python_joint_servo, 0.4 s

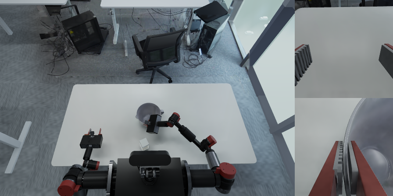R joints 147 -85 -140 -79 53 72 -27, 440 17 124, 32 58 -75, 95 -26 20, 5. L joints -49 -89 105 -141 28 36 -20, 385 410 142, 92 2 -40, 1 -100 -1, 70. Camera -88 17 1369, 53 -1 -85, -1 -100 1
right.servo_j([2.569, -1.482, -2.438, -1.370, 0.927, 1.257, -0.464])
right.gripper.move(0.005)
left.servo_j([-0.858, -1.546, 1.840, -2.452, 0.493, 0.621, -0.348])
left.gripper.move(0.070)

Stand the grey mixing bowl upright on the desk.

right.servo_j([2.549, -1.490, -2.420, -1.365, 0.906, 1.258, -0.485])
right.gripper.move(0.000)
